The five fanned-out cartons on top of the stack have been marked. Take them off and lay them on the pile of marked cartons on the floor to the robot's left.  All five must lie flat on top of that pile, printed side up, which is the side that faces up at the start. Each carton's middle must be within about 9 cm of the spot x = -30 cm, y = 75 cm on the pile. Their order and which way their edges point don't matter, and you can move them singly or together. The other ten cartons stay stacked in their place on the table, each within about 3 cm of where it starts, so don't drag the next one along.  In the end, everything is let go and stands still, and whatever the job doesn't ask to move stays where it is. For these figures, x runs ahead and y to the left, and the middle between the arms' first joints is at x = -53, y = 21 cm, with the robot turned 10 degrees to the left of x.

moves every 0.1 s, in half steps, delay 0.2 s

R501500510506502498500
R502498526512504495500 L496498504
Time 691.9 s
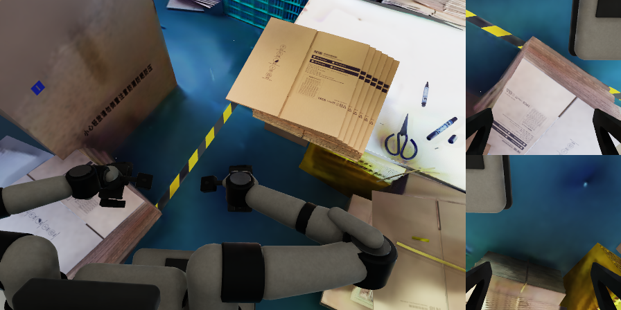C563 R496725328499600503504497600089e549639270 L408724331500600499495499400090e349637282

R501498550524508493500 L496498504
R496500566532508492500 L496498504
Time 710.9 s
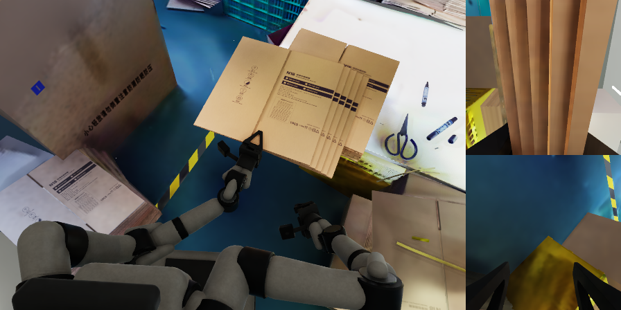C563 R548768326479582553470443576056e557655256 L512721380541503591501400503028e426708286

L494460498506498498490
L500464500506498496490
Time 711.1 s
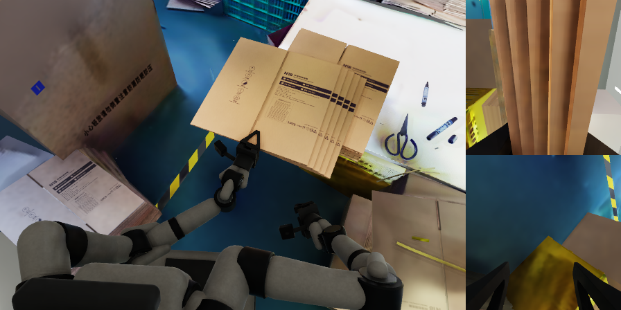C563 R548768326479582553470443576056e557655256 L511720379541504591502400504028e424708286

L502468502508498496490
L502468502508498496490
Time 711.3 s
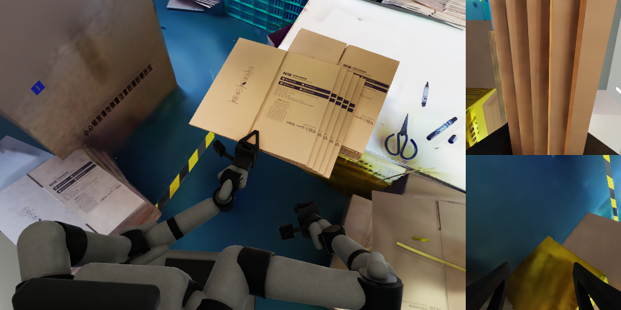C563 R548768326479582553470443576056e557655256 L510719379541505591502400504028e424709286

L502468502508498496490
L502468502508498496490
L504470502508500496490
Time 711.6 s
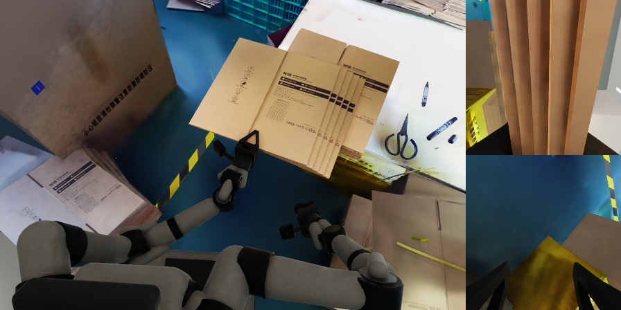C563 R548768326479582553470443576056e557655256 L510719379540505591502400504028e424709286

L506472502506502498490
L506478500
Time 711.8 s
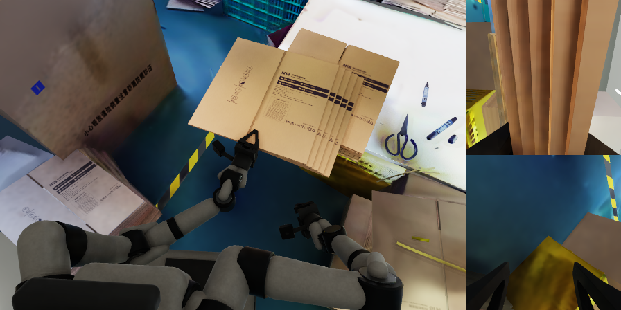C563 R548768326479582553470443576056e557655256 L510718379540504592501400504028e424709286

L504486500
L502494500
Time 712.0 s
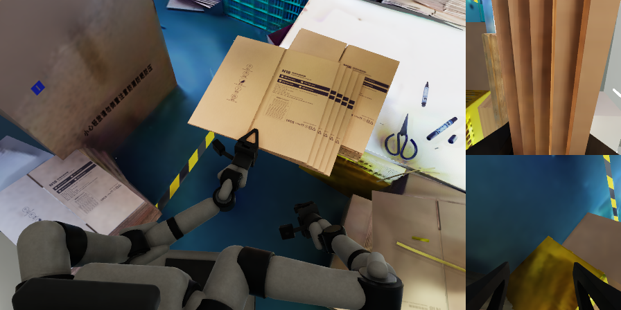C563 R548768326479582553470443576056e557655256 L510716379540502592501400502028e424708286

hold
hold
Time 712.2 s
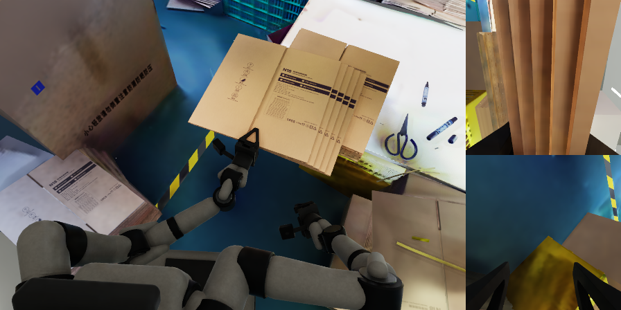C563 R548768326479582553470443576056e557655256 L510716379540502592501400502028e424708286

hold
hold
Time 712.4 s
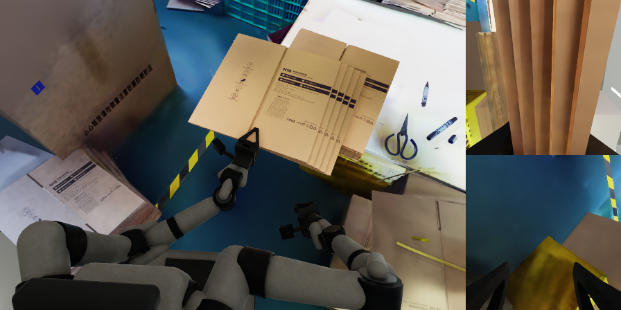C563 R548768326479582553470443576056e557655256 L510716379540502592501400501028e424708287

hold
hold
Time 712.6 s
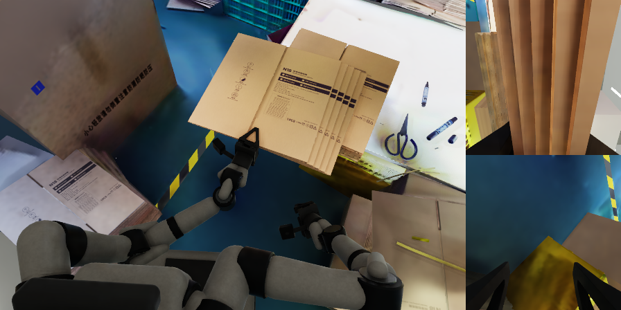C563 R548768326479582553470443576056e557655256 L510716379540502592501400502028e423708287

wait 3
L490500499
L482500495500498500490
L457502488500496500490
L437506482500494500490
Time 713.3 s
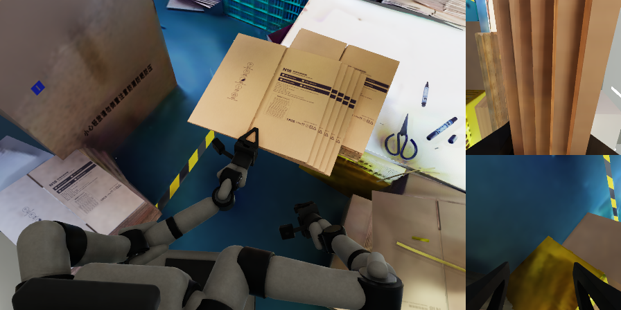C563 R548768326479582553470443576056e557655256 L509715379540501591500400501028e422709286

L421510481500492500490
L417520481496490502490
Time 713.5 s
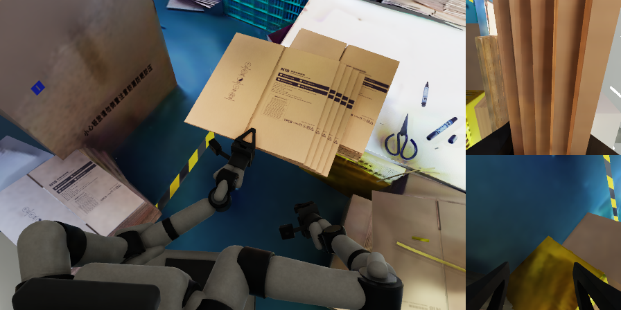C563 R548768326479582553470443576056e557655256 L504713377540500592500400500028e417710285

L419520479496492502490
L449514487e453502493
